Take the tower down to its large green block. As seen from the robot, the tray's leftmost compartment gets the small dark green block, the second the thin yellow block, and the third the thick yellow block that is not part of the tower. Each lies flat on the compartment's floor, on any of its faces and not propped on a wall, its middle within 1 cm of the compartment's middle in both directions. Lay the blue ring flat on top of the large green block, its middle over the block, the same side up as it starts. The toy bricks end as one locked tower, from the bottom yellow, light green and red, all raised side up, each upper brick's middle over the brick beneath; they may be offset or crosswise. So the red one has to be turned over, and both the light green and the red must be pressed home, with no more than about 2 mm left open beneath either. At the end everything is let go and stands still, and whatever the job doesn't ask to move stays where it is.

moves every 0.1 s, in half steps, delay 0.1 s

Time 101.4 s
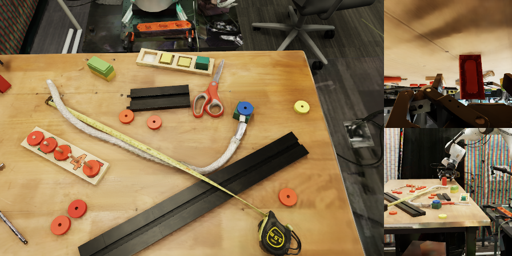C562 R369627358570561464546499589081e408523437

R506470499533502565500
R517470504535502571500
R523474510535502573500
R524478516534502573500
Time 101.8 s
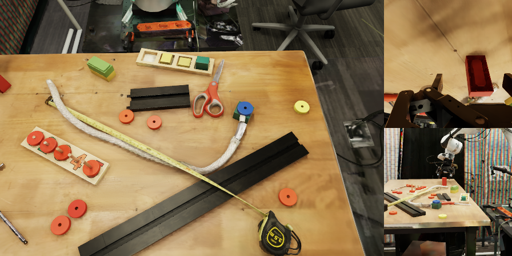C562 R366624355547585478546498589081e419514436

R524484520534502573500
R522490520533502571500
R522494518531502571500
R520498516531502571500
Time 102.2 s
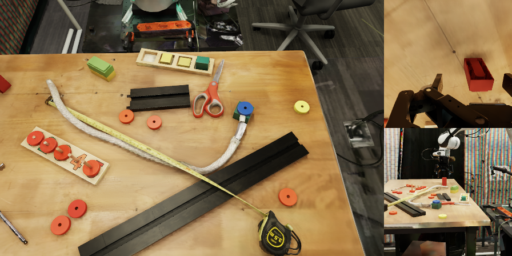C562 R368622355512599497546497589081e434506436

R520500514529502571500
R517502510529502569500
R517506508527500570500
R513510507527500568500
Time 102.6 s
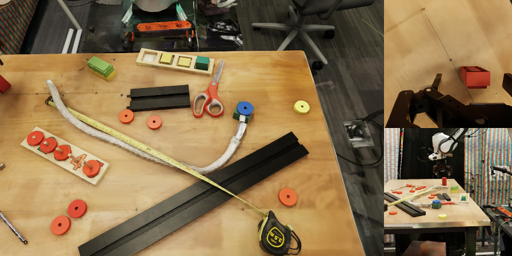C562 R369622356474595517546497589081e444504433

R507516507529500565500
R503520510528502555500
R499520508523502548500
R494524505515502533500
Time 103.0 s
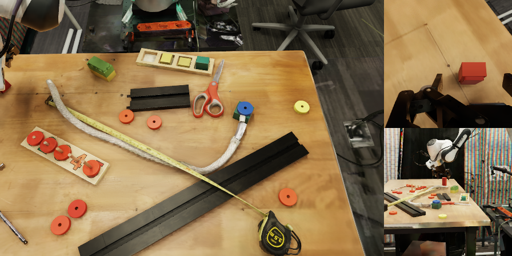C562 R371623356448581528546499589081e451506428

R490526501508502519500
R490520503503502508500
R490510503
R494504503
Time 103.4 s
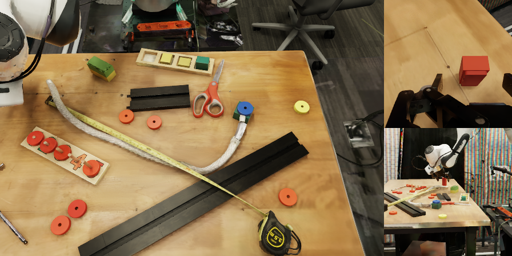C562 R371627357438571533546500589081e455510422

hold
hold
R502504504
R502504504
R502504504
R502504504
R502504502
R502502502
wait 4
R502502502500500500460
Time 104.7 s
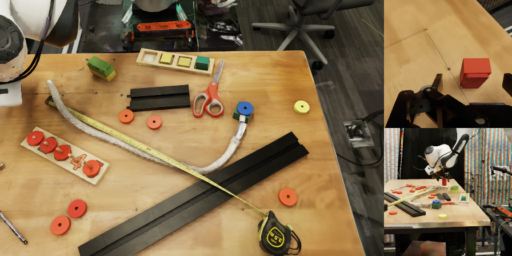C562 R370627357437570533547500588081e455511422

R502500502500500500460
R502500500500500500460
R502500500500500500460
R502500500500500500460
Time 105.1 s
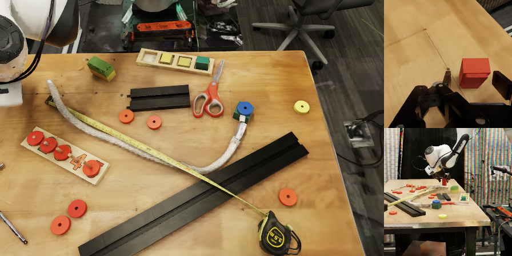C562 R370627357437570533547500588054e455511422

R502500500500500500460
R502500500500500500460
R502500500500500500468
R502500500500500500469
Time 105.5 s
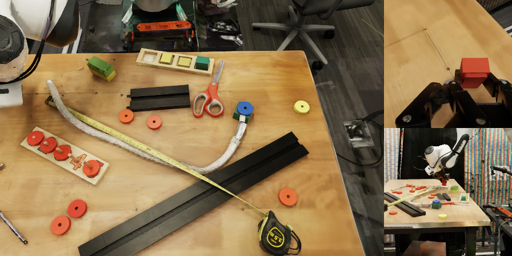C562 R370627357437570533547500588032e455510422

R502500500500500500469
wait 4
R502482500498500496490
R502466500497500492490
R519446504488502477490
R537430508478502460490
R570426519470502441490
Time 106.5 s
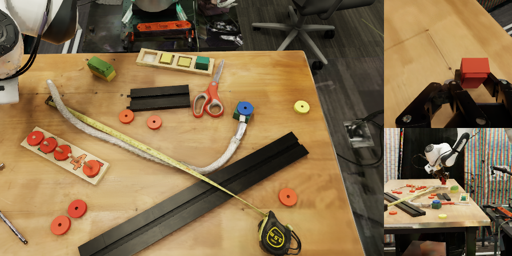C562 R371625356438572532547501588032e455509423

R597426526463500429490
R622438532456498424490
R638450536454498422490
R648466537452496424490
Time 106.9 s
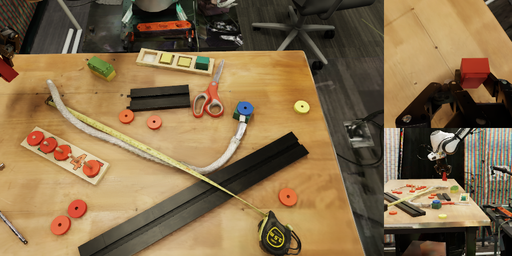C562 R384615358468593519551500586032e452498440

R650476537452496424490
R648484535450498427490
R646488533451498429490
R640494532449500431490
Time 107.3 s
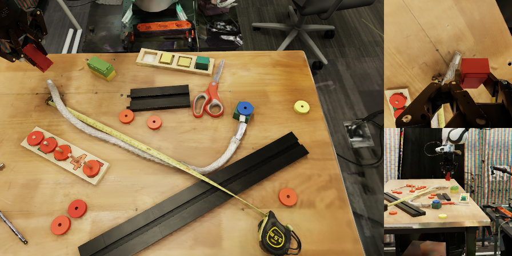C562 R407612363506600499552498585032e452492457

R634498531449500433490
R615506527452502439490
R599512524454502442490
R574520517461502450490
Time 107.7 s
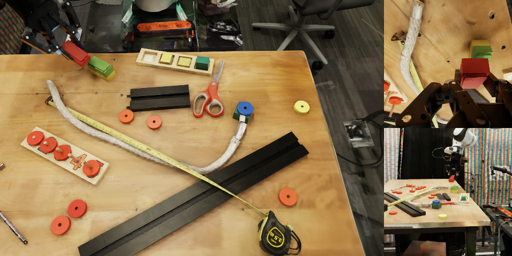C562 R428614367540589478553497585032e453490467

R555524510463500453490
R526522501473500471490
R505526493480500484490
R493518489487498493490
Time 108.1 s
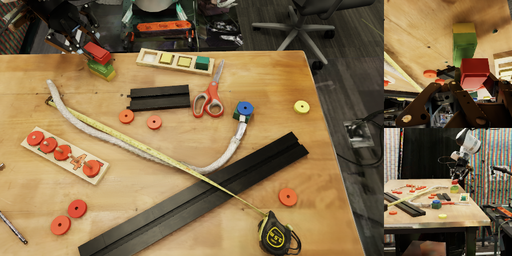C562 R438617370558574465554497584032e451490467

R492510485492498497490
R490502485492498499490
R488498483492498499490
R486496483492498499490
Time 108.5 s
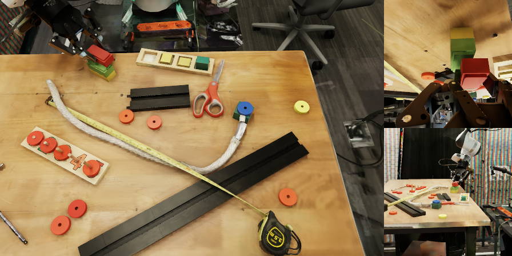C562 R439620371559573465554497584032e451491464

R486496483492500499490
R484498485494500501490
R489500489
R495502492
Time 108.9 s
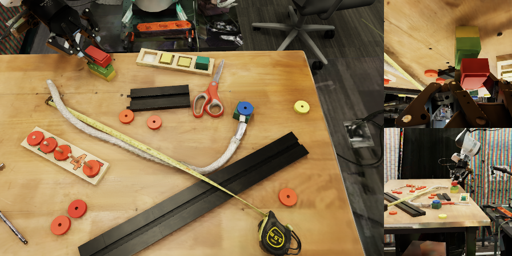C562 R437619369559571463554499584032e451491463

R500502496
hold
hold
hold
